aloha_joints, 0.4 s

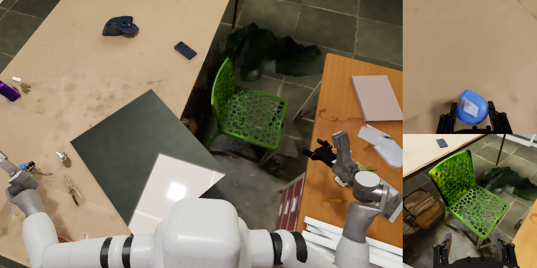R joints -40 48 64 -118 36 49 52, 368 -451 267, 77 29 -56, 36 -93 1, 70. L joints 6 65 -11 -57 -77 34 16, 364 826 64, 47 54 -70, 75 -67 -1, 51. Camera 20 -2 1192, 40 -1 -91, -3 -100 0
[0.106, 1.143, -0.186, -1.002, -1.345, 0.597, 0.284, 0.72, -0.695, 0.843, 1.119, -2.051, 0.620, 0.854, 0.910, 1.00]

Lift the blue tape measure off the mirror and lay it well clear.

[-0.290, 1.060, 0.066, -0.645, -1.197, 0.527, 0.204, 0.14, -0.695, 0.843, 1.119, -2.051, 0.620, 0.854, 0.910, 1.00]
